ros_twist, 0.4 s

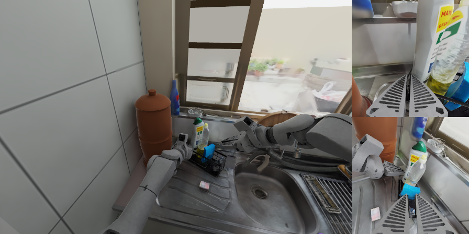R 599 -213 237, 62 40 -68, 70 -68 23, 16. L 723 -54 115, 82 -30 -48, -35 -94 0, 7. Base. Camera 56 25 700, 87 -1 -50, 0 -100 0

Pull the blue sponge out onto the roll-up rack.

right_twist: {linear: {x: 0.000, y: 0.001, z: 0.001}, angular: {x: 0.00, y: 0.00, z: 0.00}}
right_gripper: {position: 0.000}
left_twist: {linear: {x: 0.000, y: 0.000, z: 0.000}, angular: {x: 0.00, y: 0.00, z: 0.00}}
left_gripper: {position: 0.006}
cmd_vel: {linear: {x: 0.000, y: 0.000}, angular: {z: 0.000}}
